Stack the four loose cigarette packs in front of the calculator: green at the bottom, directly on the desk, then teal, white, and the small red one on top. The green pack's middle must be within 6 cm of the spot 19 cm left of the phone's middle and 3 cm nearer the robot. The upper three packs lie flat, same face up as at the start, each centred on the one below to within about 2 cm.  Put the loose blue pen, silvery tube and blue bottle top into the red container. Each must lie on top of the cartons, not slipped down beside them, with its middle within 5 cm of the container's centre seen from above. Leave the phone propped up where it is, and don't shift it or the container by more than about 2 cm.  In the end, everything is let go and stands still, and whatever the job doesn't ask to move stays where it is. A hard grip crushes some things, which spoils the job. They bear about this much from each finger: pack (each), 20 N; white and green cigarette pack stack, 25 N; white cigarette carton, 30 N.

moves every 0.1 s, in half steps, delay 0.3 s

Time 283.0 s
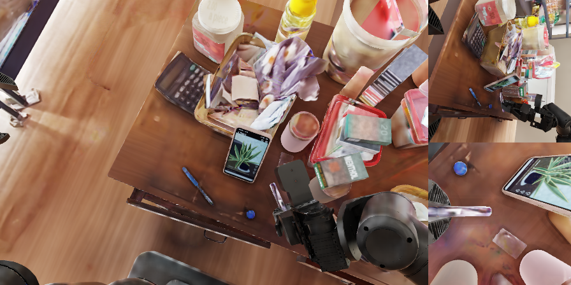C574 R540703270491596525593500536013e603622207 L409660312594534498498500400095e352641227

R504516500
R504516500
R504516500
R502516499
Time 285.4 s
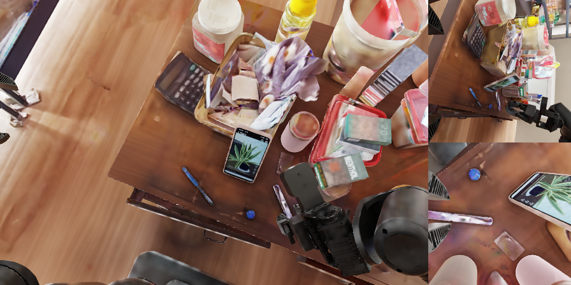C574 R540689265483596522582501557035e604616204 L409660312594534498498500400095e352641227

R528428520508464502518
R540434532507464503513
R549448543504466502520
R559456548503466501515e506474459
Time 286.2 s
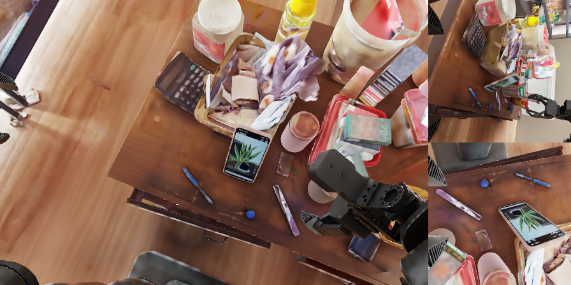C574 R550668276469594518549500587068e605612197 L409660312594534498498500400095e352641227

R547512528500468504500
R538504524500468504500
R533498520500466504500
R531494521500464504500
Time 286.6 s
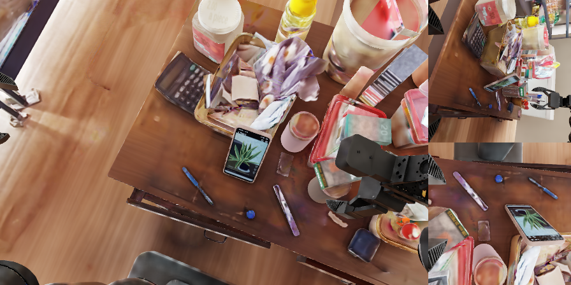C574 R559669281465593509524499597068e605611196 L409660312594534498498500400095e352641227

R529494522500464504500
R528494523500466504500
R520506518499468505500
R515514517499472505500
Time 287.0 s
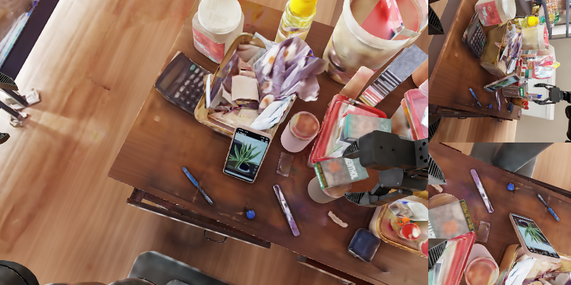C574 R563668284461592500499500600068e605613199 L409660312594534498498500400095e352641227

R509512511499486503500
R503512505500496500500
R498512501
R497514502
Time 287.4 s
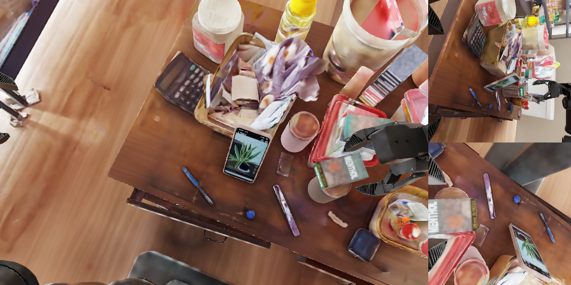C574 R566669287459591491479500598068e603614206 L409660312594534498498500400095e352641227

R497512502500498500500
R496512500
R497512502500498500500
R498510501
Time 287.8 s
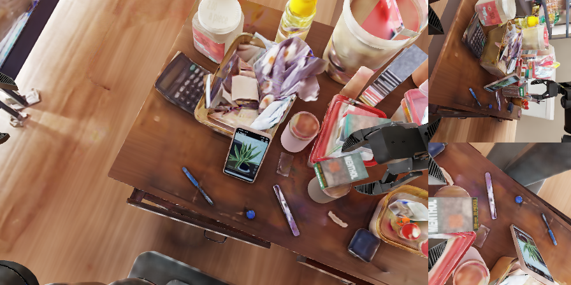C574 R565672287459591491477500597068e603615207 L409660312594534498498500400095e352641227

R501506502
hold
hold
hold
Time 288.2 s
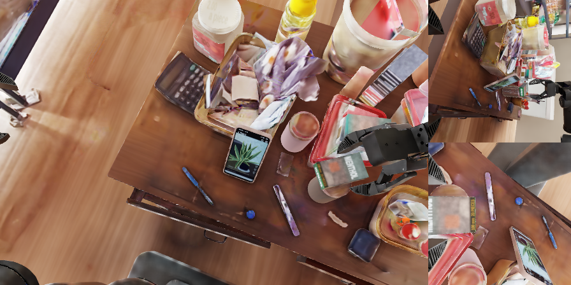C574 R564673286459591490476500597068e603616208 L409660312594534498498500400095e352641227

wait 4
R493514504
R487528505500498500500
R484534500
R485530498
R489516497500498500495
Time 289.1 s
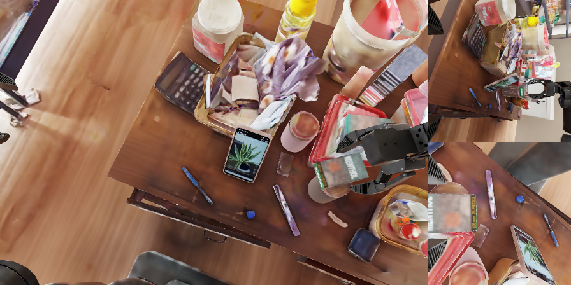C574 R563676287459591490476500597068e603616208 L409660312594534498498500400095e352641227

R493506497500498500495
R497500499500500500490
R497500499500500500490
R497500499500500500490
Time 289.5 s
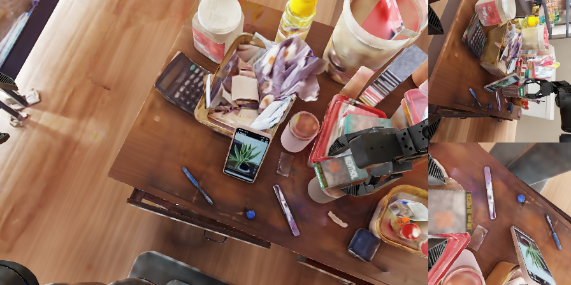C574 R562680287459591490476500597065e603618209 L409660312594534498498500400095e352641227

R497500499500500500490
R500500500500500500490
R500500500500500500490
R500500500500500500492
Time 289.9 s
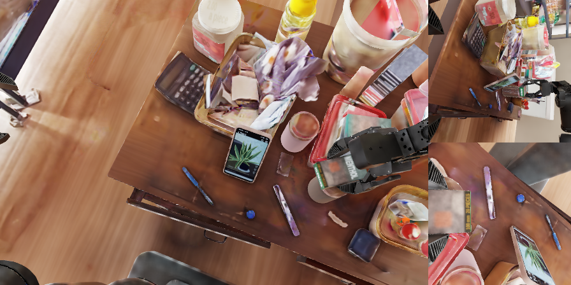C574 R562680287459591490476500597054e603618209 L409660312594534498498500400095e352641227

R500500500500500500493
R500500500500500500495
R500500500500500500495
R500486500500500500505
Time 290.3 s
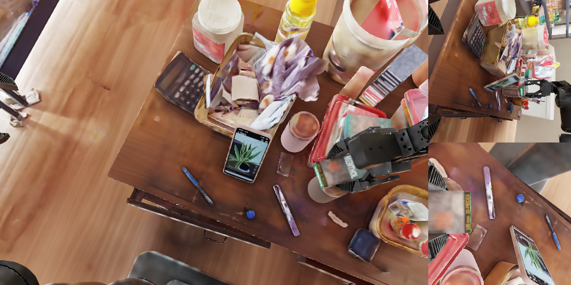C574 R562680287459591490475500597051e603618209 L409660312594534498498500400095e352641227

R500470500
R498450501
R499442503
R499462503
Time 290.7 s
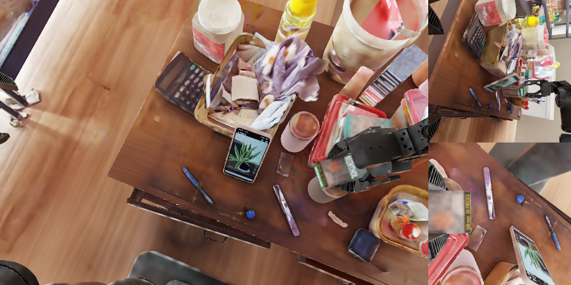C574 R561678287460591489475500597051e603617209 L409660312594534498498500400095e352641227

R501484502
R502496499
R500496500
R500496500
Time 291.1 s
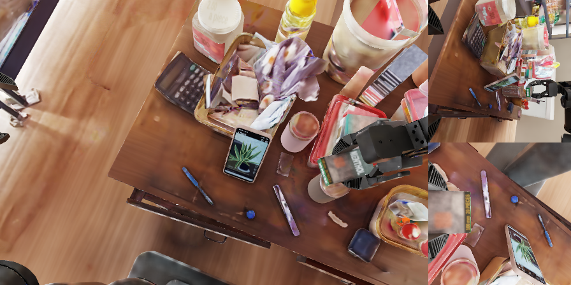C574 R561671287460591490475500597051e603615208 L409660312594534498498500400095e352641227

R500496500
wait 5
R480500498500504500500
R458500497500508500500
R438504493500506500500
R431508490500506500500
R430510488500504500500
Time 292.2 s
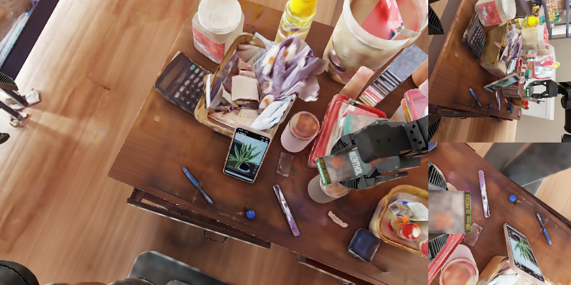C574 R556671287459591492480500598051e603614208 L409660312594534498498500400095e352641227

R427512488500502500500
R426514486500502500500
R426514486500502500500
R453508491
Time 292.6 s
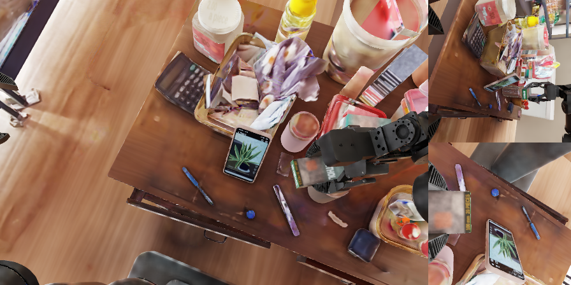C574 R542673285459591494484500599051e602614210 L409660312594534498498500400095e352641227

R452510494500500500500
R440514497500504500500
R424516490500502500500e485522537
R454510493e490520522
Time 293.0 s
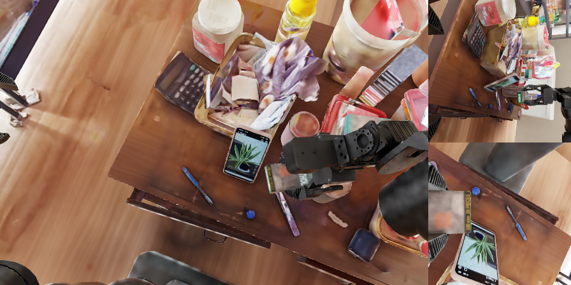C574 R533674284459591495487500599051e601614213 L409660312594534498498500400095e352641227

R450512498499500503500
R439516506501504502500
R424520501500504500500
R453512500
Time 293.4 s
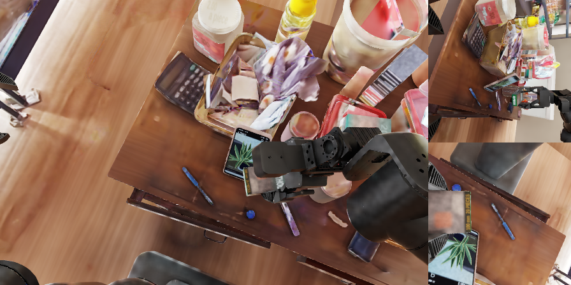C574 R520677283458591496490500599049e598617220 L409660312594534498498500400095e352641227

R454512502
R442518512500504500500
R427522511498504501500
R456514508e473528533
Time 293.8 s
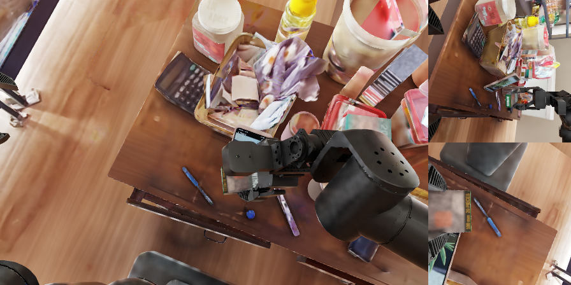C574 R509680284458591497492500600049e593619228 L409660312594534498498500400095e352641227

R456514512500502500500e470530532
R442518521501506502500
R428522520
R458516511
